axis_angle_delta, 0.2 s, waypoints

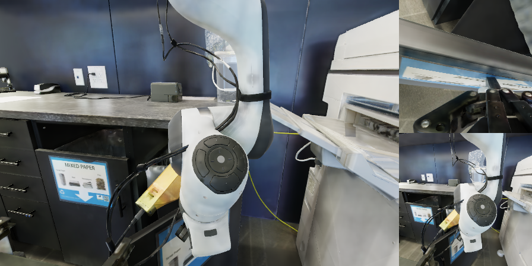R 440 -132 -213, 56 26 -78, 80 -40 44, 0. Camera 35 -243 161, 93 22 -30, 23 -97 0

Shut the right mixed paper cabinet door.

position: 2.2 4.6 0.0; rotation: -0.13 -0.69 0.72 4.0; gripper: 0.0
